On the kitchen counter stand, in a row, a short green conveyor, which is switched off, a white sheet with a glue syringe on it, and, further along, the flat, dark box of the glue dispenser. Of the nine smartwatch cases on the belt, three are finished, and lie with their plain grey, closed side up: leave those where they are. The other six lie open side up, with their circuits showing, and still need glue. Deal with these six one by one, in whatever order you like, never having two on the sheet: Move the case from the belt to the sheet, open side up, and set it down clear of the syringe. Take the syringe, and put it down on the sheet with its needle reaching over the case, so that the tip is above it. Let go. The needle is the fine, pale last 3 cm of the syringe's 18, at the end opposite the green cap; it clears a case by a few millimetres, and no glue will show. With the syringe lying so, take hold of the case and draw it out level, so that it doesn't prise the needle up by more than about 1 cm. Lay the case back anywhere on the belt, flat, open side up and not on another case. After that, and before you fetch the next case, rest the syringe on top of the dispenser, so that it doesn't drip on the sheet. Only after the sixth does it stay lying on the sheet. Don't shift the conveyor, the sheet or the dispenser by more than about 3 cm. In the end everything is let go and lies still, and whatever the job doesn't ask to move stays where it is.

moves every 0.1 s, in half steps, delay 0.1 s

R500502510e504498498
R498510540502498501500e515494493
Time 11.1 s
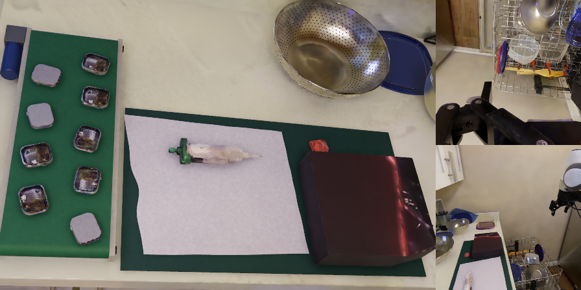C555 R603644242524597491487512598087e472579213

R493522589503496502500e531488488
R485536644505494503500e552482483
R471548698506492505500e572476485
R445560741510490507500e592472492
R411568771510490510500e606472507
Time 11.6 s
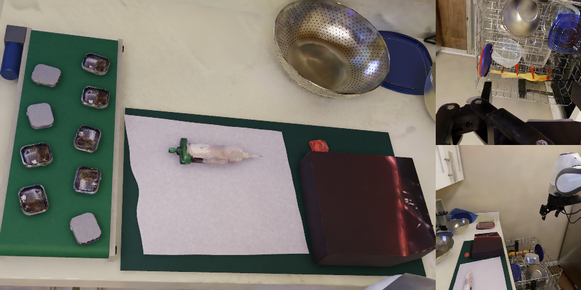C555 R598651263522597494482510598087e477577211

R434548699509494509500e584478513
R402556708507494510500e586482527
R361564721508492513500e590484543
R387550675507494510500e569488537
R338562689506494512500e570492553
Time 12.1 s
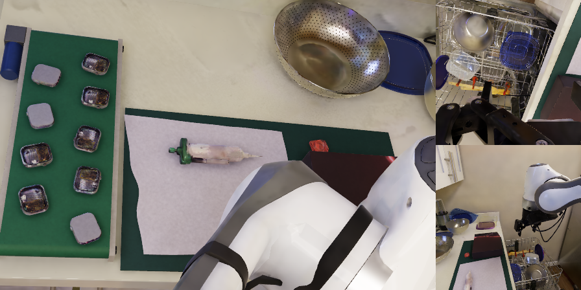C555 R577663304517599500473505596087e491573212

R294572687505494513500e565496567
R337554644505496511500e551498556
R296564640502494514500e546502570
R270568625501494516500e537506578
R324550595502498511500e528506564
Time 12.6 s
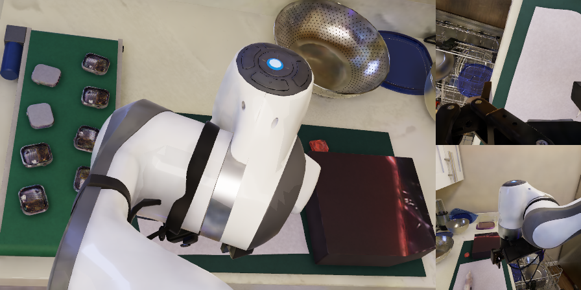C555 R540676332510599502467502594087e500573221

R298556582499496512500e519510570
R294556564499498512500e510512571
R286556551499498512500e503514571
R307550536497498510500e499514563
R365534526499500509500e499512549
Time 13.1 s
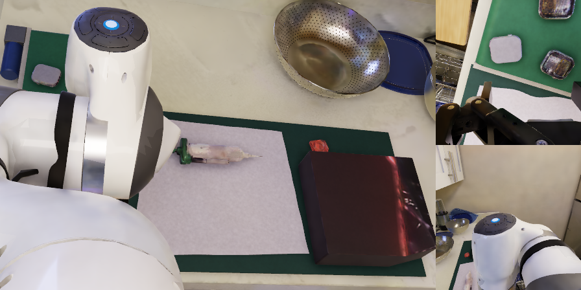C555 R499688343503600501462501592087e502574231

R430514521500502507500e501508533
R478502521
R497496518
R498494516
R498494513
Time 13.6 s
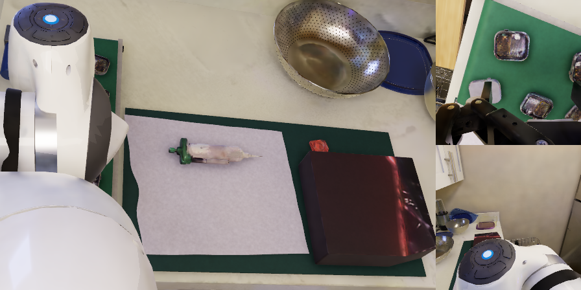C555 R487691344501600499461501592087e502575236

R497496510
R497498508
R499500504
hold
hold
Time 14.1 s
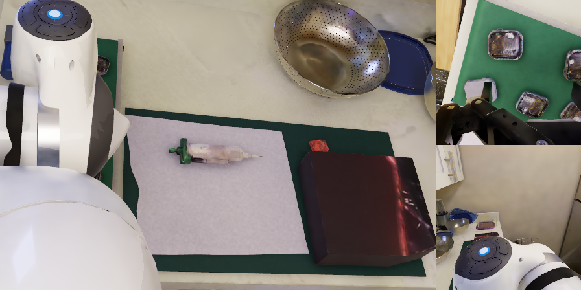C555 R487690346500600500462500593087e502575237

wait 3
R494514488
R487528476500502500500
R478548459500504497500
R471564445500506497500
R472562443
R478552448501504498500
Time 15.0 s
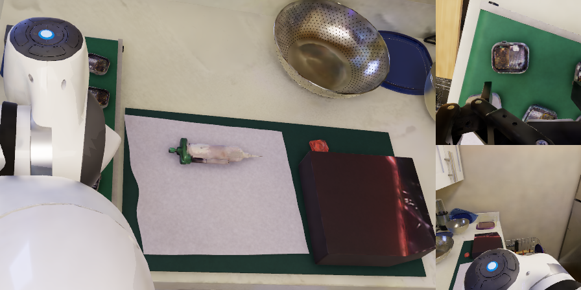C555 R484697342499600500465500594087e502576238

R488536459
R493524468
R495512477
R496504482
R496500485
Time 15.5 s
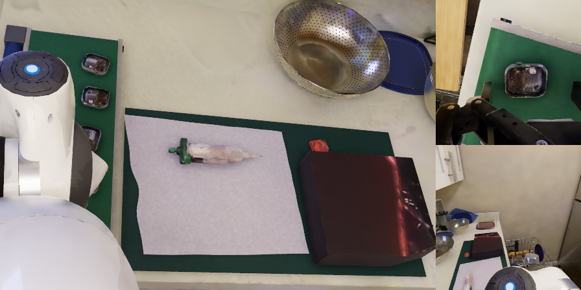C555 R482703338499600500466500594087e502576237

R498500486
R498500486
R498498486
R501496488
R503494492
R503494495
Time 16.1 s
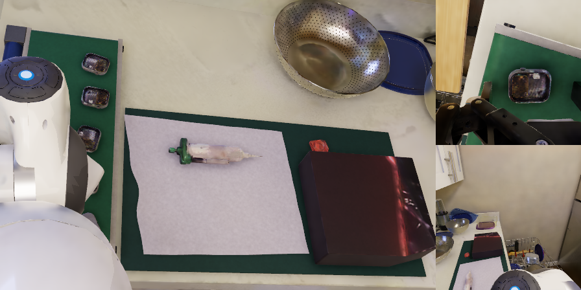C555 R481704336499600500466500594087e501575237

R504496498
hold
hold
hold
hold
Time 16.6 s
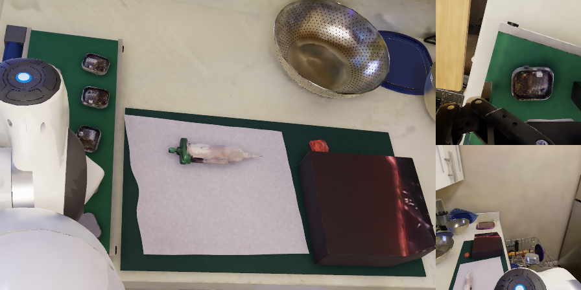C555 R481703336500600500466500594087e501575235

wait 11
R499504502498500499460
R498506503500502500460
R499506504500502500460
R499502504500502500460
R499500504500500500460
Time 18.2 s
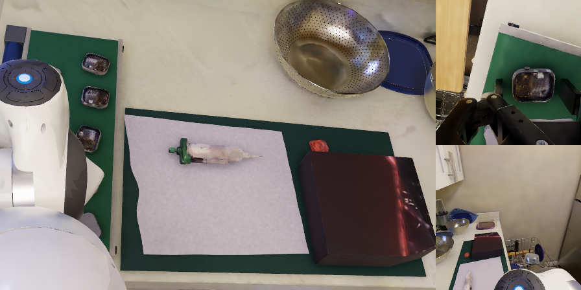C555 R481704335500600500466500594060e501575236

R499498504501500498460
R499498504501500498460
R499498504501500498460
R504480505501500498460
R505462506
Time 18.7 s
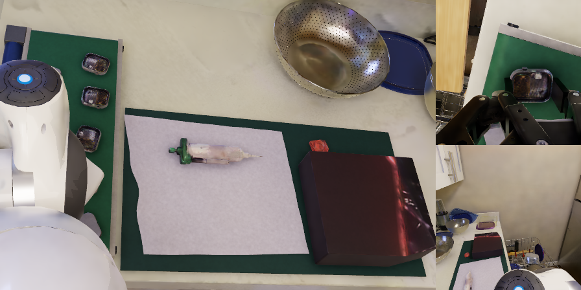C555 R481704336500600500467500594046e501575236

R536446511498496499490
R566432511498492499490
R616444517497482498490
R649462523497476500490
R668490527497470500490
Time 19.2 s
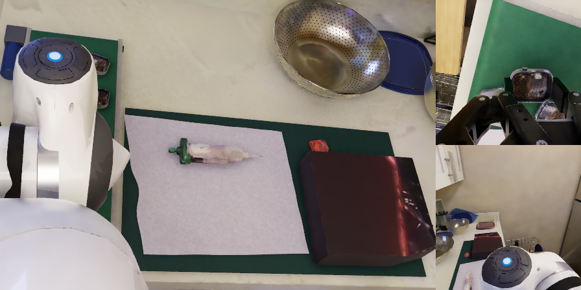C555 R492696341501600502464498593046e502575235

R675512530494466501490
R672528535494462501490
R669540542494462501490
R652550545494464501490
R635556545497468500490
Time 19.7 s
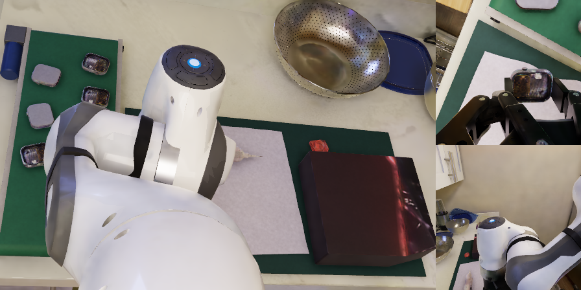C555 R526698346501600501448499586046e510577240

R600560540497474500490
R573560532499480502490
R541552525500484500490
R524544517500488500490
R513532512500490497490
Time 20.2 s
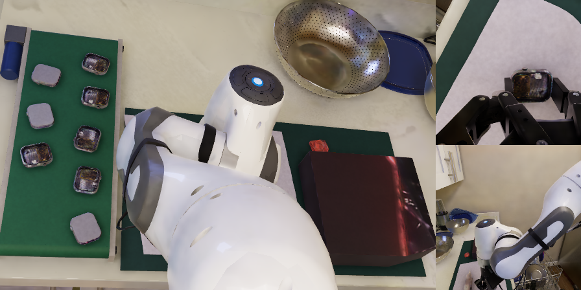C555 R543710351499600500440499580046e519582251

R509524509500492497490
R508516506501492498490
R506512505501494498490
R506506502
R506502502500494497490
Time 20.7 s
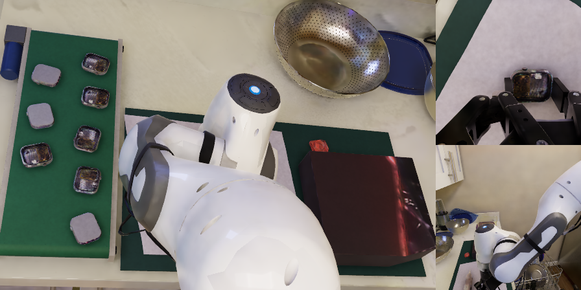C555 R543714352499600500439499579046e521584254

R506502502500494497490
R506502502500494497490
R504502501
R504502501
R504502501
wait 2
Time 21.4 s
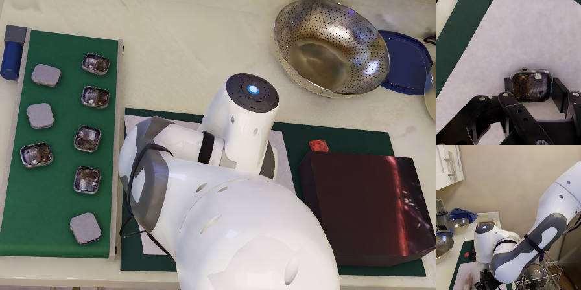C555 R544714352500600500438500578046e521584254

hold
R502498501500500500540
R500494500500500500540
R500478503500498500540
R500462507500496500534
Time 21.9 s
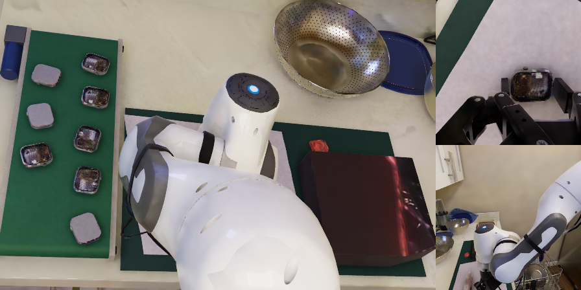C555 R544714352501600500437500577057e521585254

R503454517500468500525
R506450522497440500516
R506456522496420502507
R508466523494412501500
R508478523496408502500
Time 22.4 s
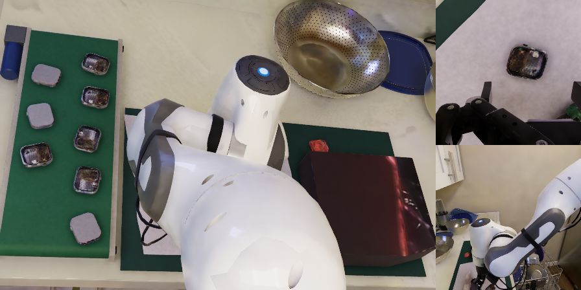C555 R547708357502600502416500555087e521585254

R507486525496406502500
R507490525495404504500
R507490525493404503500
R506490526493404503500
R505490528496404502500
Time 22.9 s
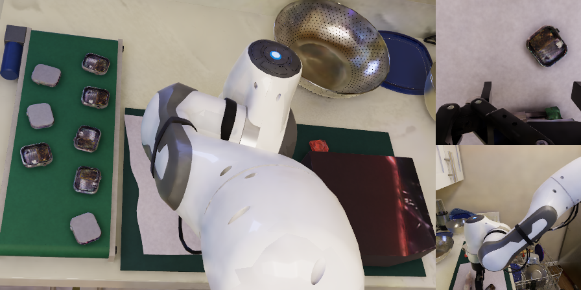C555 R549707362502600502400502496087e525587257

R503490527496404502500
R504490525496404502500
R504490525495404504500
R505490528495404504500
R506490529497404505500
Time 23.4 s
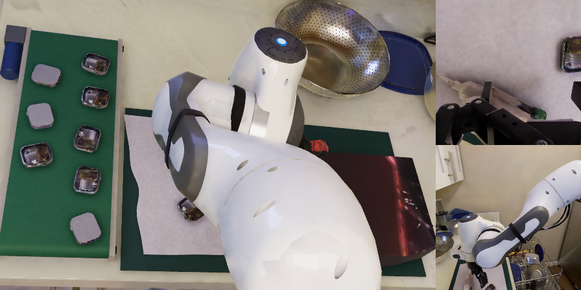C555 R552707367502600501422502437087e529591260

R507490532497404505500
R508490533498406503500
R509490536498406503500
R510492541498406503500
R511494547497408505500
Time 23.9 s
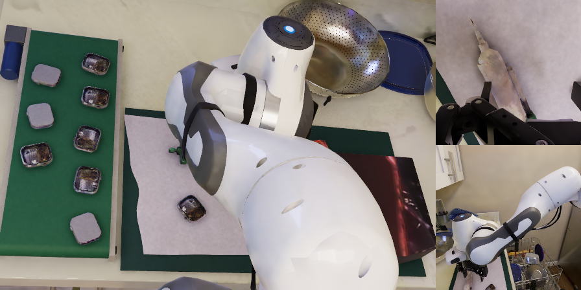C555 R555707373502600501474501403087e534596263

R509498546497438505500
R509504543497464505500
R501508530498484506500
R494508518498494506500
R489500509
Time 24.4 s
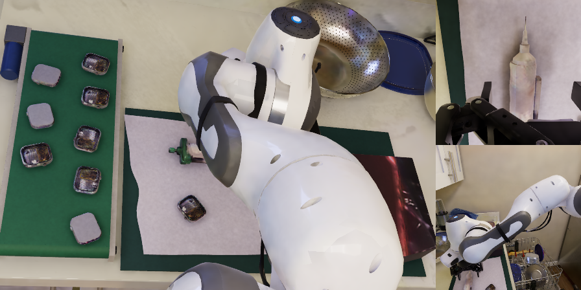C555 R559710379501600500507500400087e539603268

R487490505
R487484505
R485480504
R489484502
R493490500
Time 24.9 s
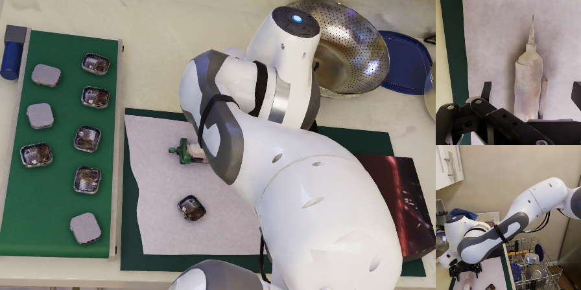C555 R558710381500600500507500400087e540605269

R498496496
R498500496
R500500497
hold
R493520500500502500460
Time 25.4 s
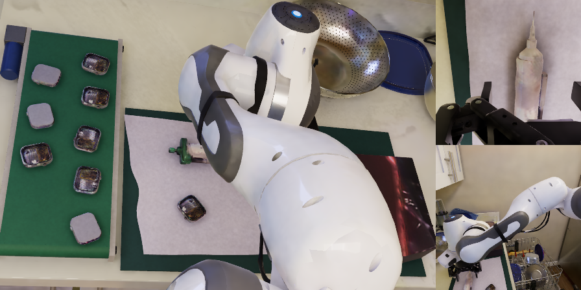C555 R557709381500600500508500400087e539605269

R484540501500504500460
R485538504500504500460
R487530505501504498460
R493514507502504497460
R499502509505504496460
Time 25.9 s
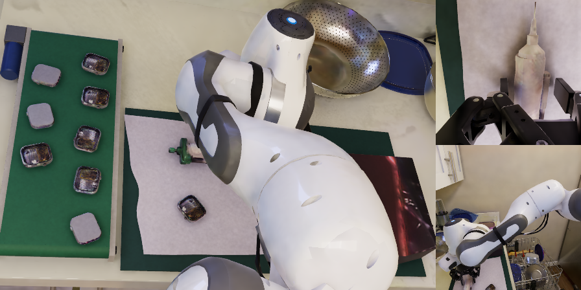C555 R555713380498600498508498400050e540606270

R500500510505504496460
R501500508505504496464
R501500508503504495473
R501500508503504495473
R502486504503506495473
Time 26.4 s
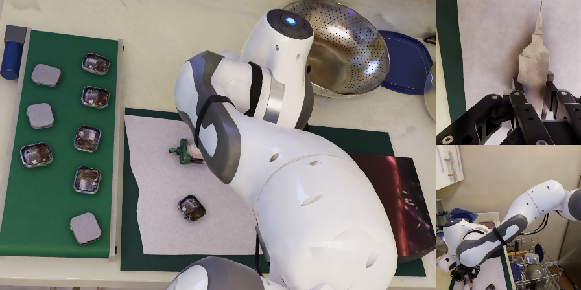C555 R555714380498600498508498400027e540606270

R503472500503506495490
R505468489502536497490
R507464480502564497490
R504470474501582498490
R503478468500590497490
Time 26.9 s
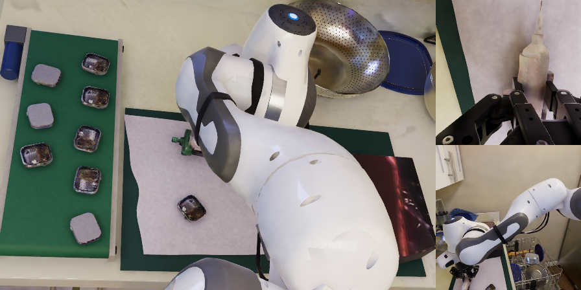C555 R556710381499600500488500401027e539605269

R502484467500594497490
R499486467500596497490
R499488467501596498490
R501488468501596498490
R502488467501598498490
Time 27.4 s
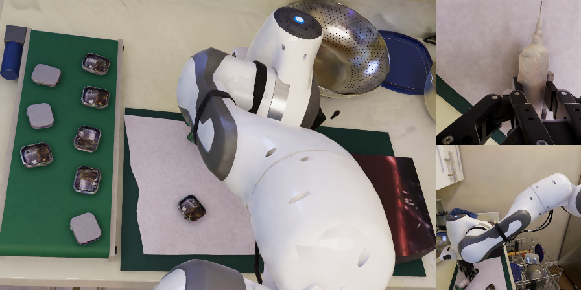C555 R557709378499600500434499425027e536601268

R502488467500598500490
R499488467500596500490
R499488467501596498490
R501490468500596497490
R499490467500598497490
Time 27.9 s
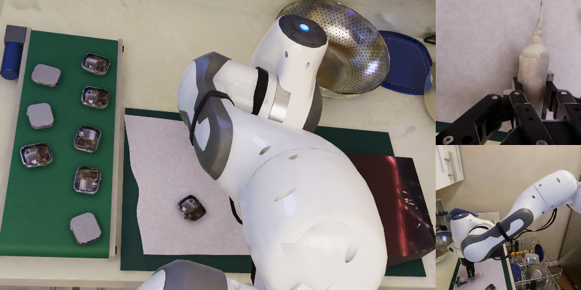C555 R558708375499600500403499477027e533598266

R499492467500598500490
R499492467501598498490
R500492466501596498490
R500494466501596498490
R500498463500596500490
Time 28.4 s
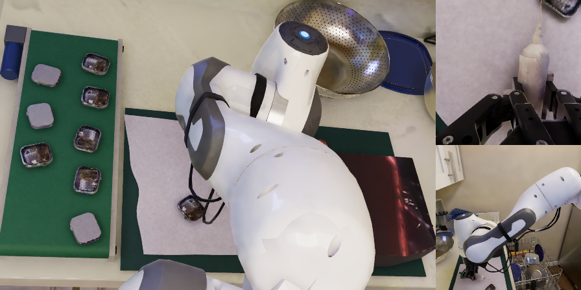C555 R559709372500600500408500538027e530596265

R498502462500598500490
R500510463502570501490
R497516466503544500490
R497518470502522501490
R495516477500512500490
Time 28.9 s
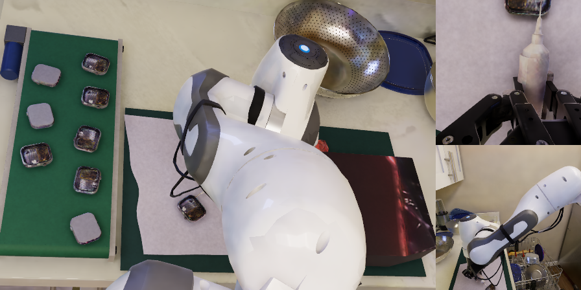C555 R560711369500600500434500575027e528594265

R494510481500506500490
R495506487
R495504487
R495504487
R495504487
R495504487
R495504487
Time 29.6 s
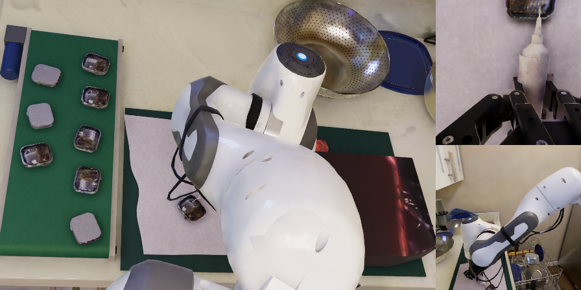C555 R560713368500600500436500577027e528594265

R495502487
R495502487
R495500489
R496500492
R498500496
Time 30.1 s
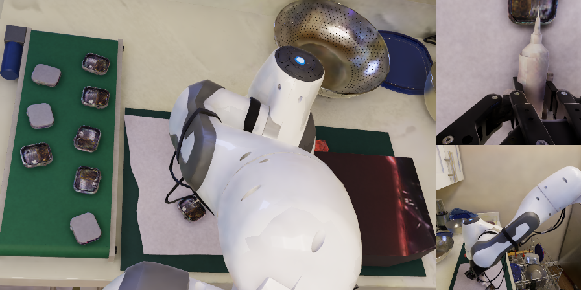C555 R560713366500600500437500577027e527593264

hold
hold
hold
hold
R499498502500500500540
R500494500500500500540
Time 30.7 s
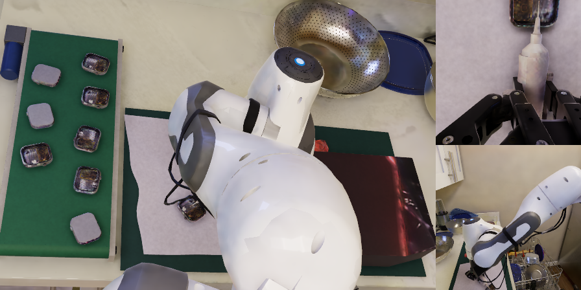C555 R559713366500600500437500578027e527593264

R490494490500500500540
R478496482500500500540
R455496463500500500540
R437494450503500500540
R434492445503500500531
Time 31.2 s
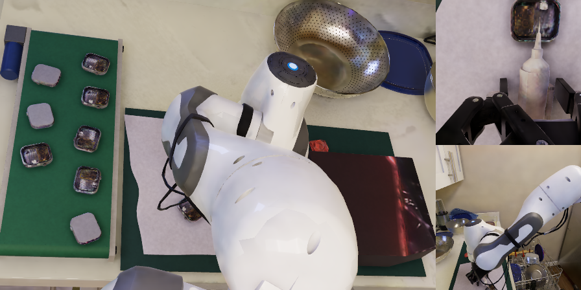C555 R556715362500600499437501578060e526592262

R438490446503500500522
R453486456503500500513
R465486467
R475488477
R481488486
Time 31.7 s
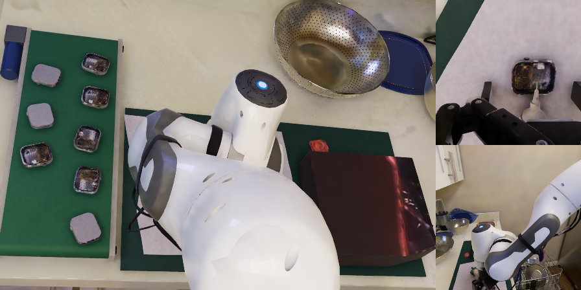C555 R546715354499600499437501578087e521586257

R486490495
R492488501
R495488506
R496488509
R497488510
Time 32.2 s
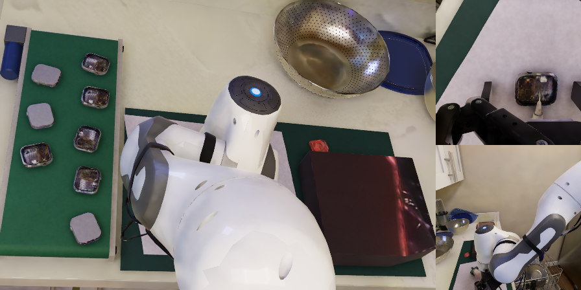C555 R544715351500600499437501578087e520585255

R497490510
R499490509
R501494506
R502496504
hold
hold
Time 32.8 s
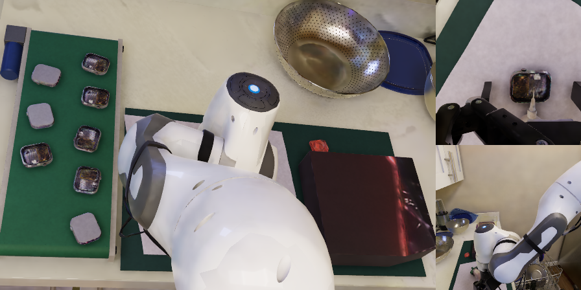C555 R544714352500600500437500577087e520584254

hold
hold
hold
hold
R502502501500496500460
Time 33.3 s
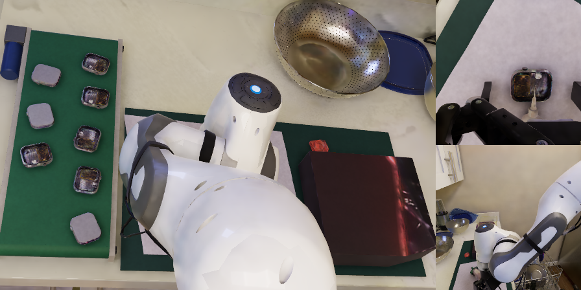C555 R544714352500600500437500578087e520584254

R503504502500494500460
R503504502500494500460
R504504501500494500460
R504504501500494500460
R504504501500494500460
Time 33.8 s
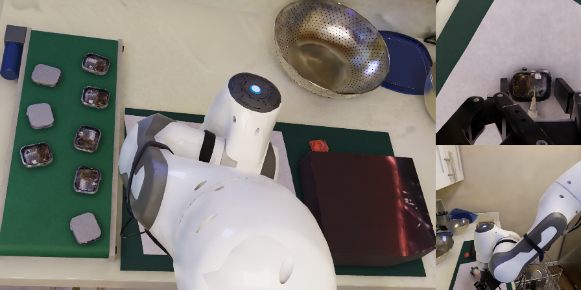C555 R544714352500600500437500577051e520584254

R503504502500496500460
R502504501500496500460
R489500495500498500460
R479498485
R467496474
